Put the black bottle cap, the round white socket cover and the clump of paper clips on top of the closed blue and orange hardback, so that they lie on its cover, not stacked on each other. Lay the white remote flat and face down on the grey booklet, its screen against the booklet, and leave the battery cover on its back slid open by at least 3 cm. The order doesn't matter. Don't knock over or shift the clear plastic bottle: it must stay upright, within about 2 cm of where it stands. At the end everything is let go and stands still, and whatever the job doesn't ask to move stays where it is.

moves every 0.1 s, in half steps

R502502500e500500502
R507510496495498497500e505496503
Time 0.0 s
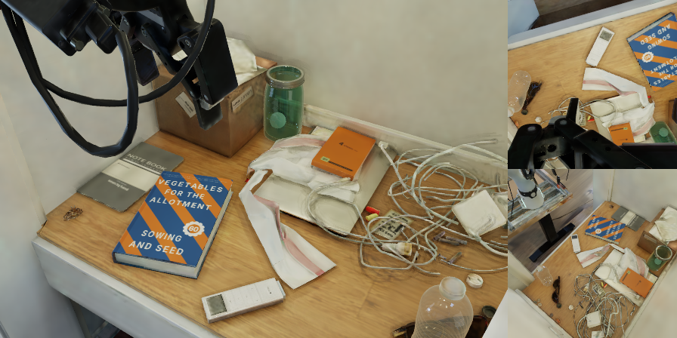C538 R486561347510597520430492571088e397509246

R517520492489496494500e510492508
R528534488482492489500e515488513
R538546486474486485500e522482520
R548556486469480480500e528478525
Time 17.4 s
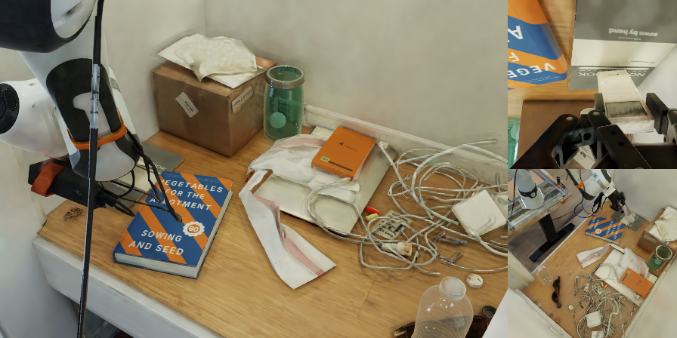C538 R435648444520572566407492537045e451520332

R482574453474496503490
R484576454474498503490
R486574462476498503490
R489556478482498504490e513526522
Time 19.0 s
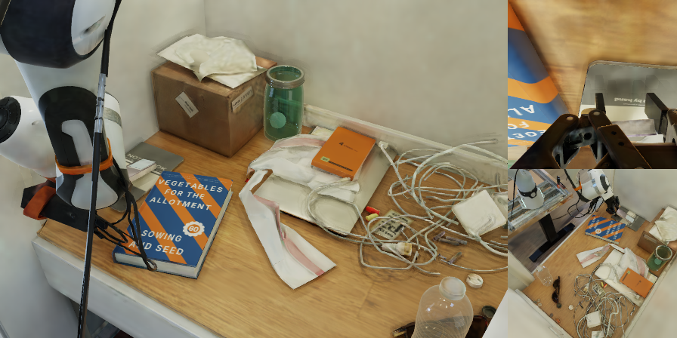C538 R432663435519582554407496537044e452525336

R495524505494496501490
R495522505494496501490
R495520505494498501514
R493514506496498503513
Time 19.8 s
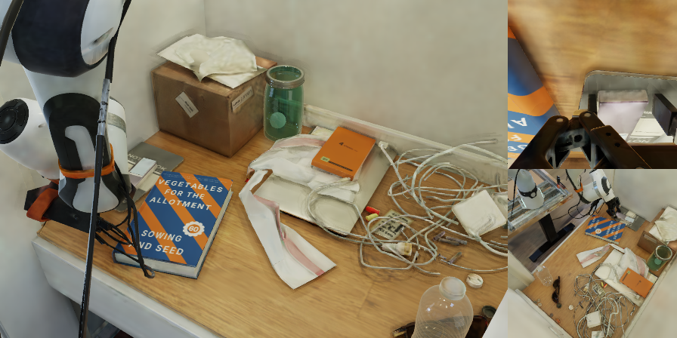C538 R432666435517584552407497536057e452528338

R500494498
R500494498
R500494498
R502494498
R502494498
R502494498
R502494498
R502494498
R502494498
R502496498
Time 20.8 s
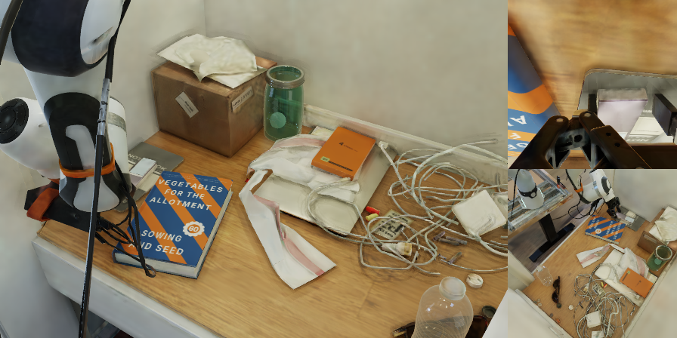C538 R432666436517584552407497536057e452527338

R499496496
R499498496
R499500494
R499500496
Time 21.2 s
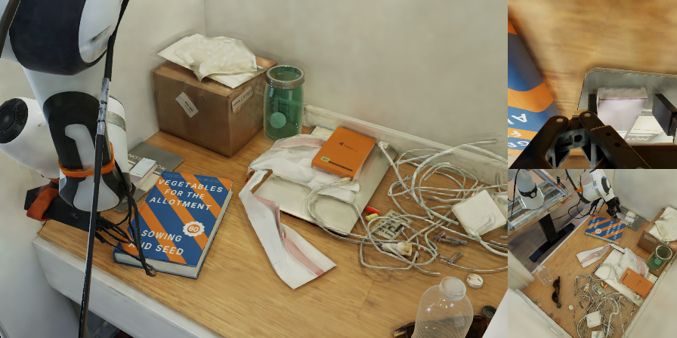C538 R432666436517584552406497535057e452527338

hold
hold
hold
hold
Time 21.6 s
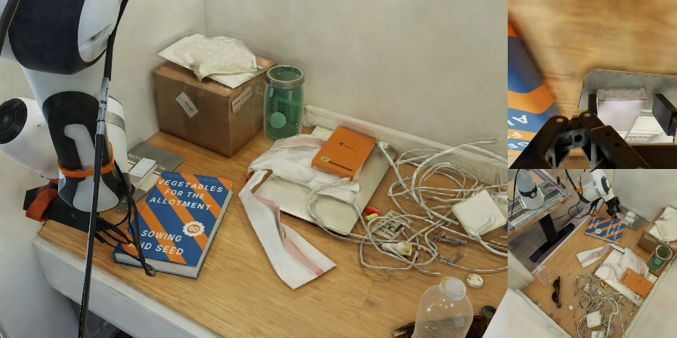C538 R432666435517584552407497536057e452527337

R503480505498502502500
R506460511499502504500
R514454528498502509500
R521458541498500509500
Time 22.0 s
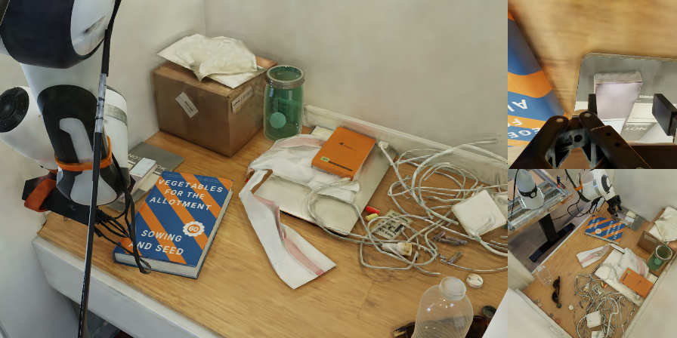C538 R432661437515584552408493538057e452525336

R527474552497500507460
R528490558497498507460
R527502562495498507460
R523512565496498509460
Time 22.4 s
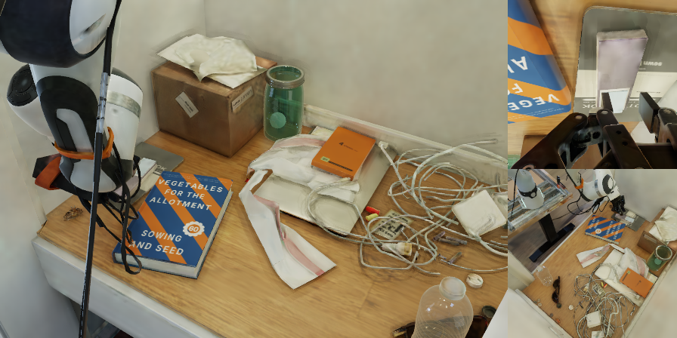C538 R436655444514584552408491539027e453525335

R522518569496498509468
R523524571496496511478
R519536561496496509488
R515544552498496509500
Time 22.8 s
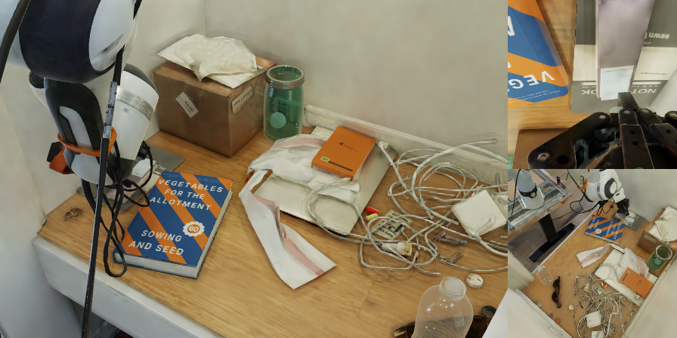C538 R440655451512585551409488540000e455529337

R508554537497496507500
R503560526497496505500
R502562520
R502562518
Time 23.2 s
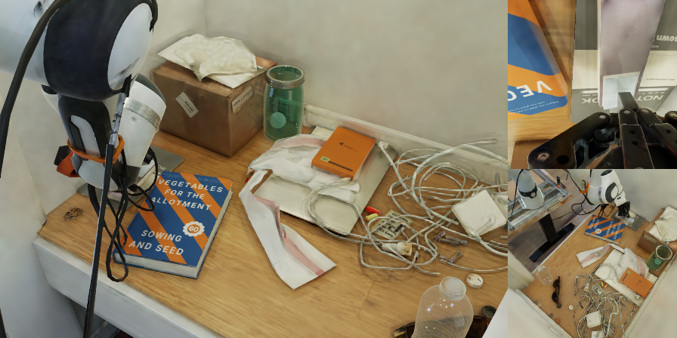C538 R440660453510586551409487540000e457533340

R502550518
R500538518
R500528518
R499524516
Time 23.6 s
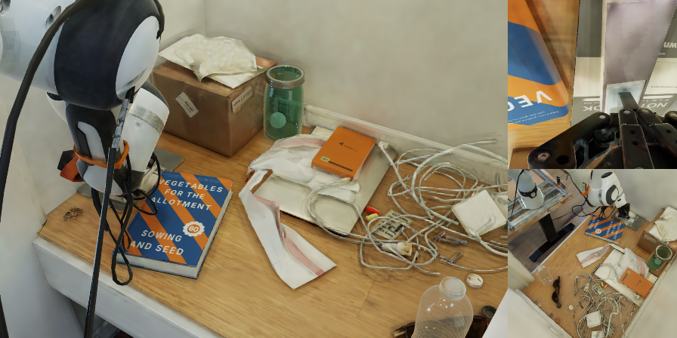C538 R440662453509586550409487539000e458535341

R499524515
R499524515
R502524522
R507524525
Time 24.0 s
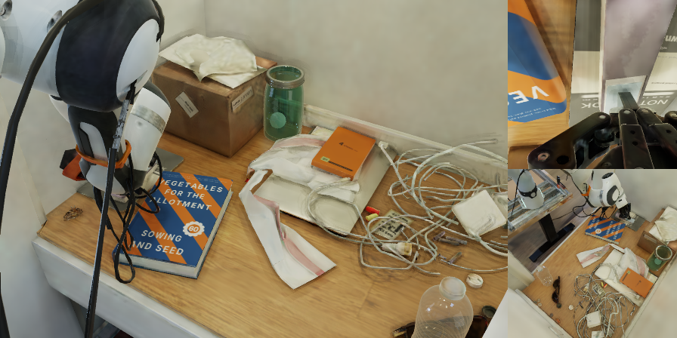C538 R441662455509585552409487539000e458536342

R510522529
R510522531
R512520530
R512520530
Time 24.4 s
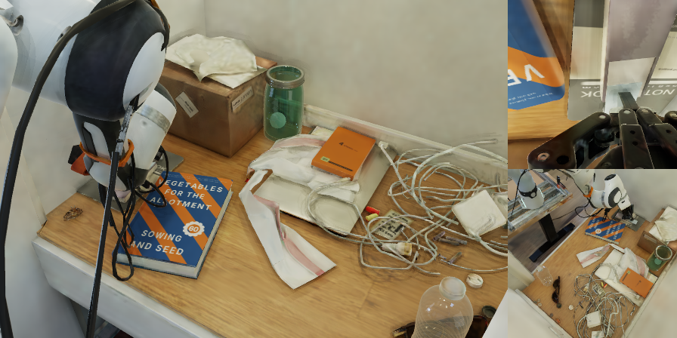C538 R443662460509585552408487538000e458539343

R506520519
R502520510
R500504500
R501486494
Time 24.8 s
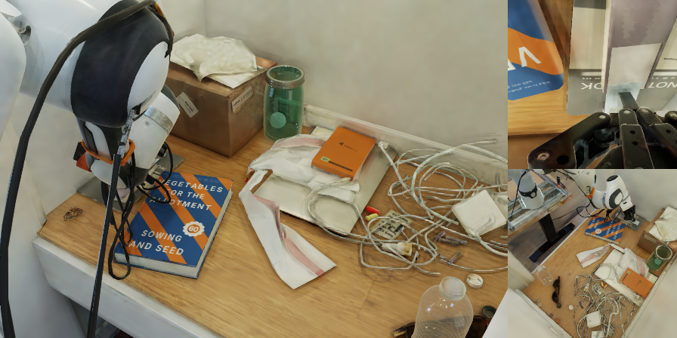C538 R444662463509585552408487538000e459541344

R500474492
R504460491
R508464488
R511470483
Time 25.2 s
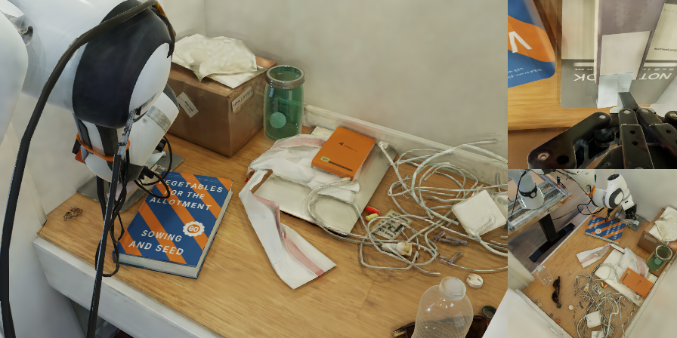C538 R444660464507585553408485537000e459540344

R510480480
R508484478
R506486478496502499500
R506486478496502499500
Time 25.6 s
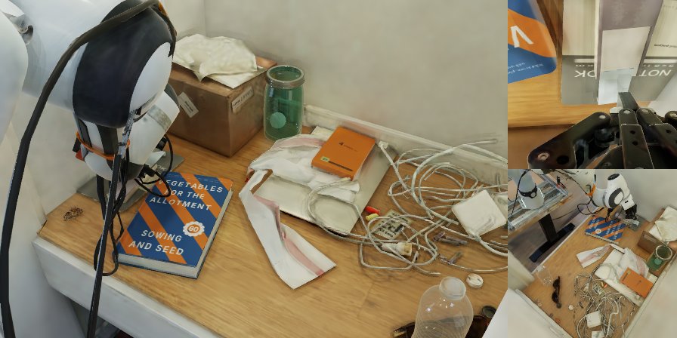C538 R444659464507585553408485537000e460540343

R508488478
R507490482
R504492489
R501496496
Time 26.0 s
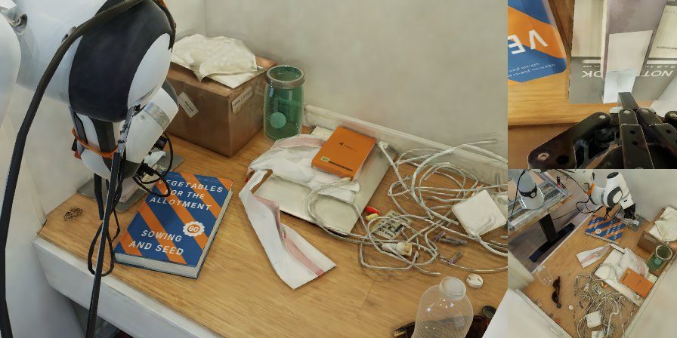C538 R445657461508586551409486538000e460537341

hold
R498502502
R499504504
R501504504
R501502506
R501502506
R501502506
R501502506
R501502506
R504480501498500500500
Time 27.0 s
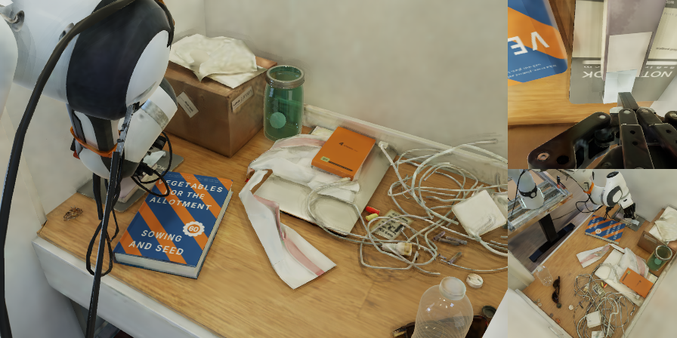C538 R445657461508586551409486538000e460537341

R508458498
R526450478494502499514
R542448455491504498500
R555464430487506497500
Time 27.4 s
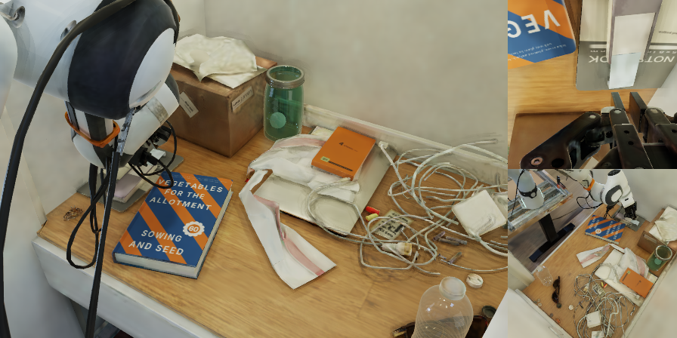C538 R449651460509587549410486540014e462534338

R562478416485506497494
R563486409483508497500
R563490409484510499500
R562490412486514503508
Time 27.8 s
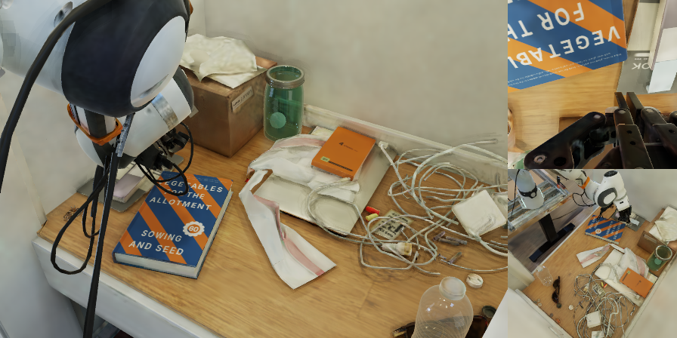C538 R458651451511590543411489545007e465529332

R562488416487520505508
R563488420489526508509
R564486422492532510500
R564486426494538511506
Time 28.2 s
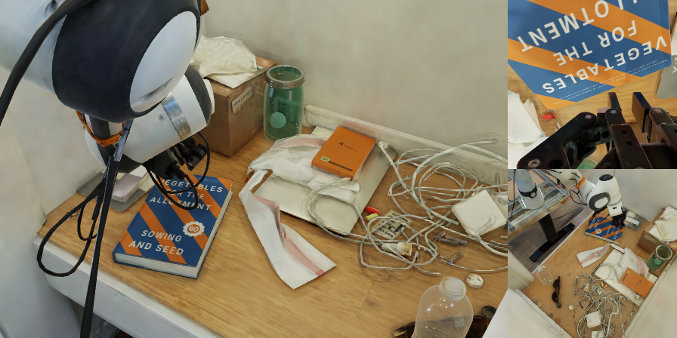C538 R469651441511592536418488556020e468526325

R567486427497544513500
R565484429497550515506
R564484432499552516500
R564484432499554516506
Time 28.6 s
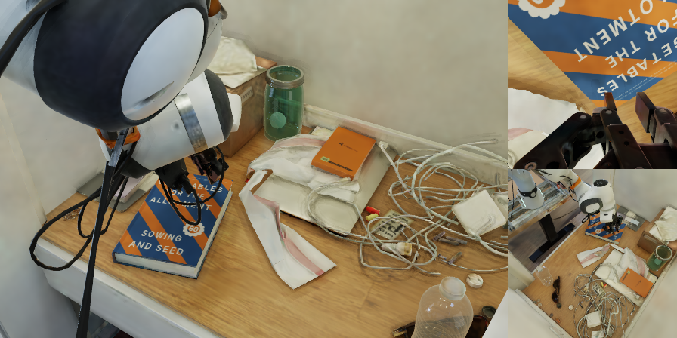C538 R482651430511594531436483575027e471523319

R564484434499554516500e490466461
R564482434499554516506e488468464
R564482436501556514500
R567482437500556512506
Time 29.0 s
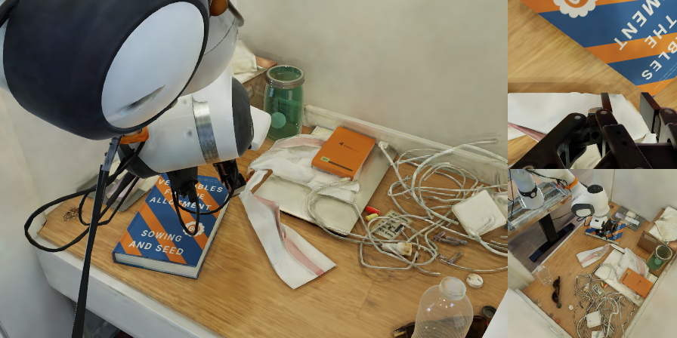C538 R493651422510596527460479589034e472520314

R569484437500556512500
R571484438500556512505
R571486438500556512500
R573486438498556511505
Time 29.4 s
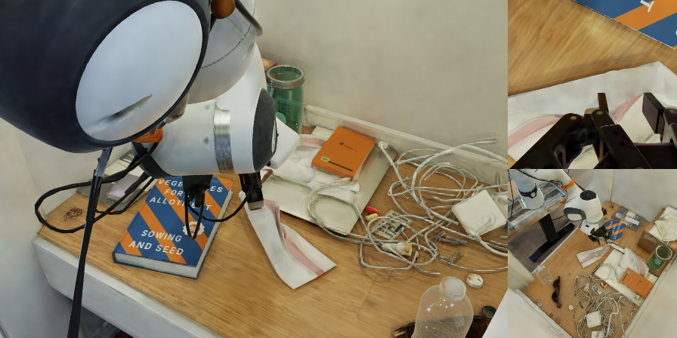C538 R504650413509596525486476596040e473519310

R573486440498556511500
R574486442498558511500
R574484444498558511500
R577484447496558509500
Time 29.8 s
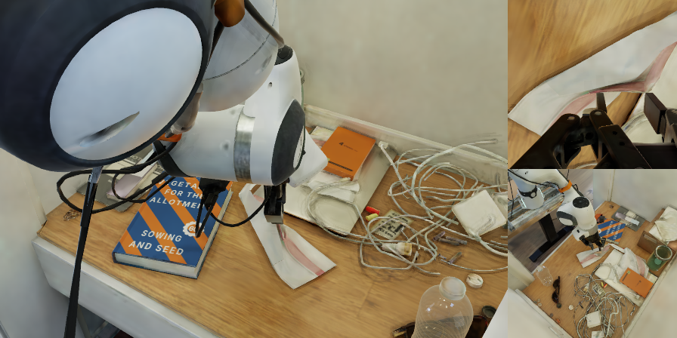C538 R515651404509597521514478596042e474518306

R580484451496558509500
R581484455498558509505
R583486456498558509505
R585486458498558509505
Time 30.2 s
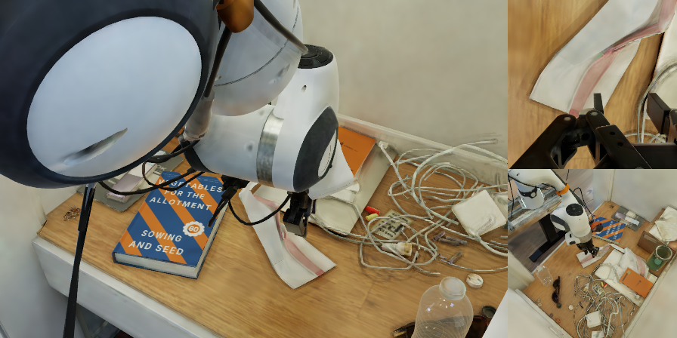C538 R527650396508598517541481589047e475518304

R586488460497558507500
R586488462497558507500
R585492464497558507500
R587494466498558509500
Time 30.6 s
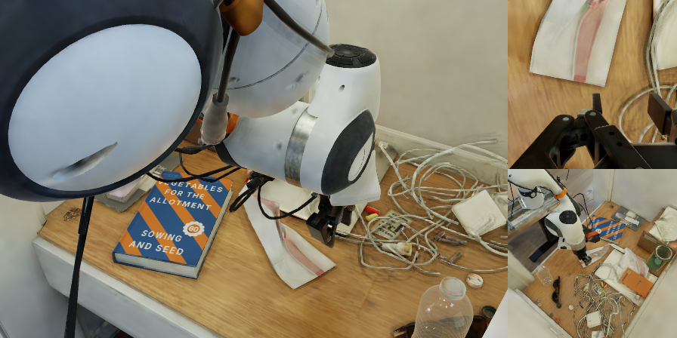C538 R539649389509599513565484575049e476519302

R588498470498558509500
R590500473500558508500
R591504475500558508500
R593506475499558506500
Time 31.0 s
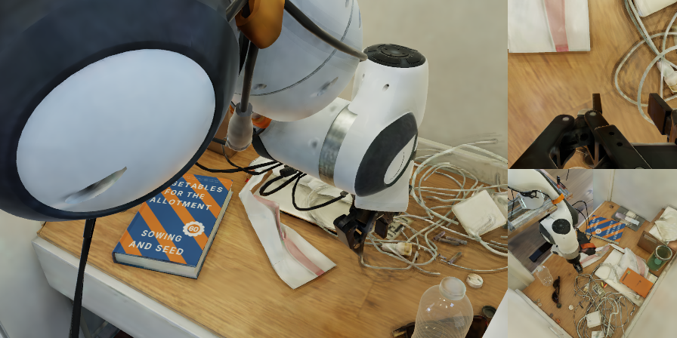C538 R551647382509599510583487554049e479520302

R593506477497558507500
R594506479497558507500
R594506481497560505500
R594508481497560505500
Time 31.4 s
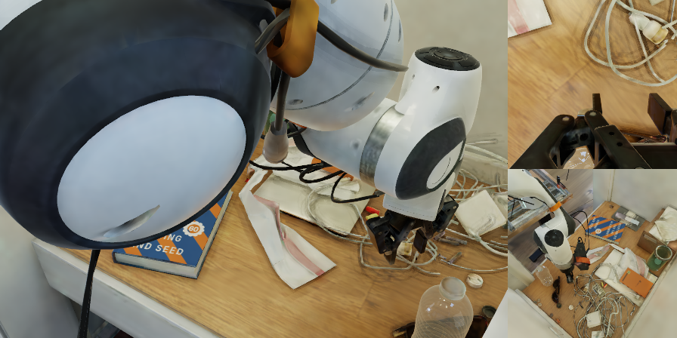C538 R564647376508600506595491529049e482524302

R594508481496558503500
R596508480496558503500
R596508480496558503500
R598510480496560503500
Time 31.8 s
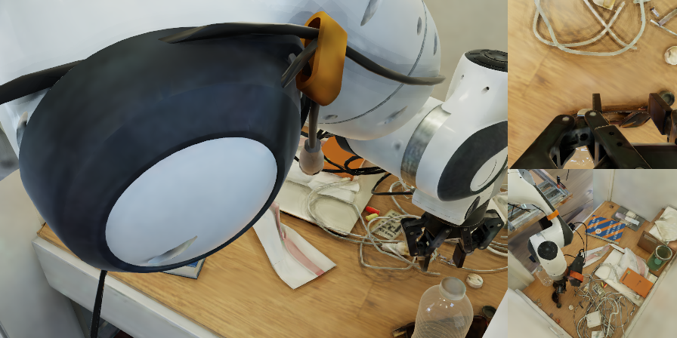C538 R575647371507600503600493506049e486529304

R598510480496560501500
R574512493498544500500
R566514495498542500500
R560516496498540500500
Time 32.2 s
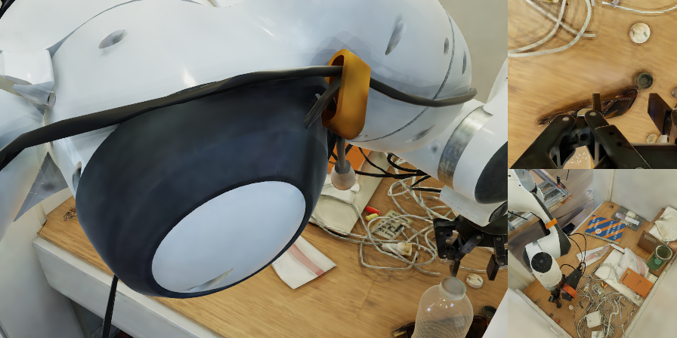C538 R586647366506600501598494480049e490535305

R556516495496538499500
R552520495496538499500
R544522497496536499500
R539524500496534499500
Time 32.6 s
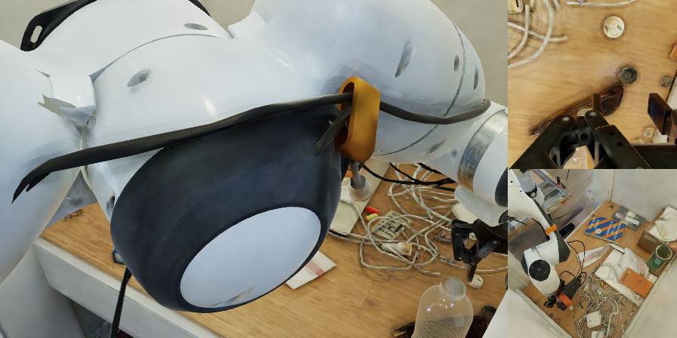C538 R592649364506600498593494465049e492540307

R535522501496530499500e508544537
R529518502497522496500e503536536
R524518505497520496500
R518520507495520497500
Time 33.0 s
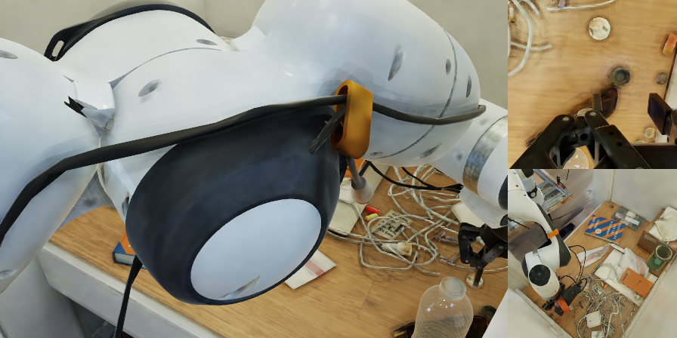C538 R595651363505600497589494456049e492544310

R517522505495522497500
R517524503495522497500
R515520503497518496500
R513514503498512498500e499522523
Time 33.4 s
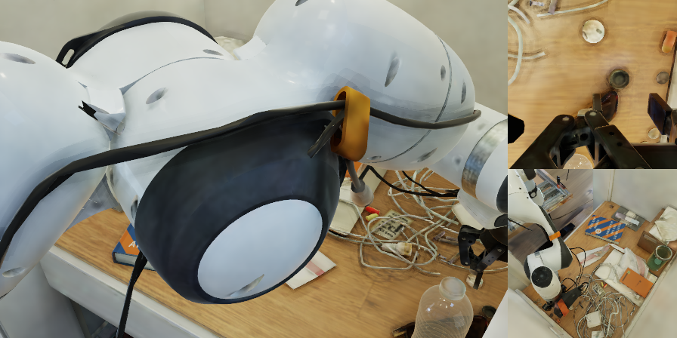C538 R595654363505600496586493449049e493546312

R511508504498510498500e498518521
R511504506497506496500
R509504506
R509506504
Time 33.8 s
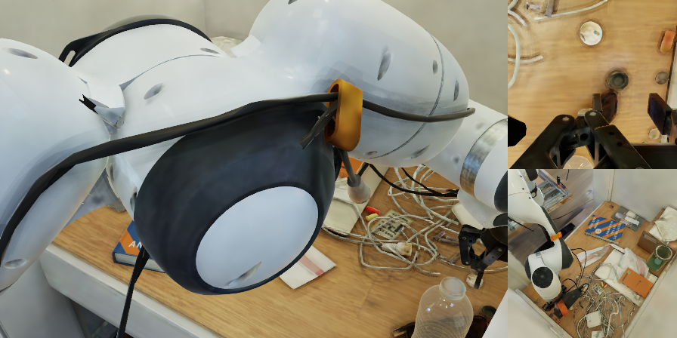C538 R596654364506600496585493448049e492547313

R509506502
R506506501
R504504501
hold
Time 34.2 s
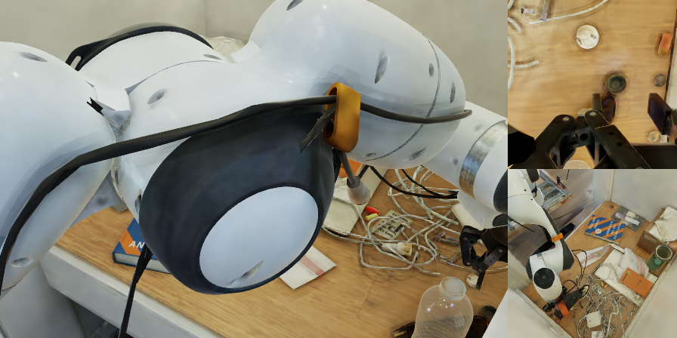C538 R597655364507600495584491447049e492548314

hold
hold
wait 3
R500516500
R503534504
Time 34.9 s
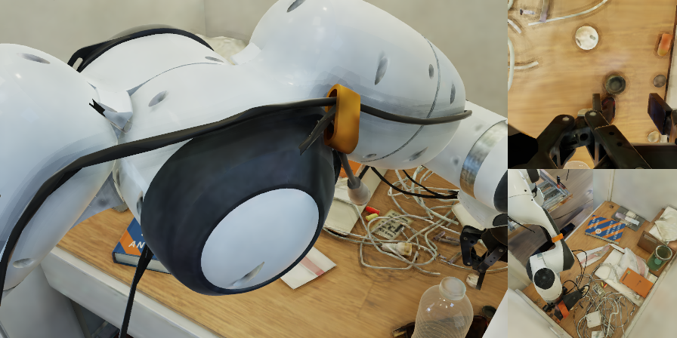C538 R597655364507600495584491447049e493549314

R503548504
R507552505
R509548506
R514536507e500532520
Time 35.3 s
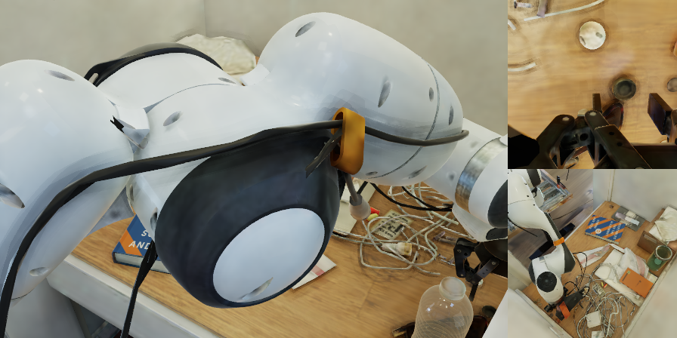C538 R596662363504600494584493446049e494553315

R516528507e498526521
R516522507
R514518507503496495500
R515520505503494495500
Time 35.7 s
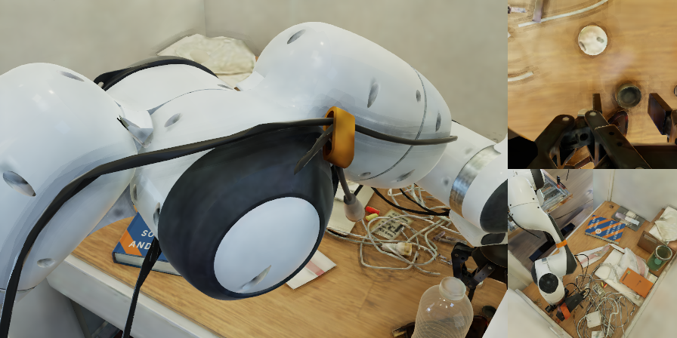C538 R596665364505600493583493445049e493555318

R517522503503494495500
R516522501503494495500
R515516503504494497500e498516511
R513512503504494497500e498512511
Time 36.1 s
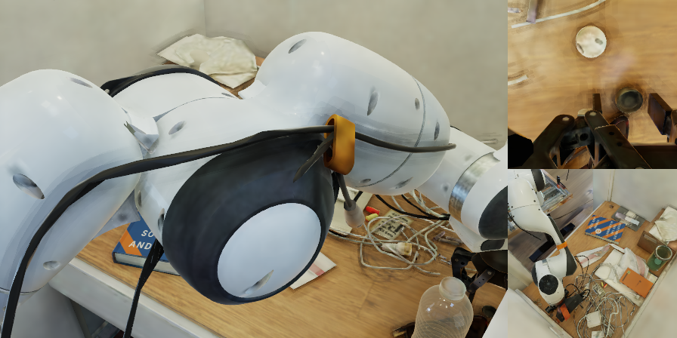C538 R596667364504600494583493444049e494557318

R513506503503494495500
R511504504501494496500
R511504502501494496500
R511504502502494498500
